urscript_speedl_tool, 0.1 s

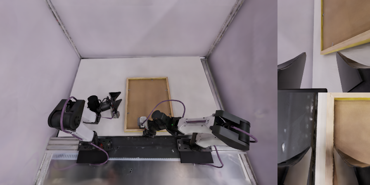R 9 819 197, -81 58 -6, -4 4 100, 44. L -148 762 416, 89 15 44, 1 93 -36, 61. Camera 856, -2 86 51, 100 3 0

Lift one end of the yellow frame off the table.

speedl(in_tool([0.000, 0.000, 0.000, 0.00, 0.00, 0.00]), a=5) # right
rq_move(126) # right
speedl(in_tool([0.000, 0.000, 0.000, 0.00, 0.00, 0.00]), a=5) # left
rq_move(72) # left
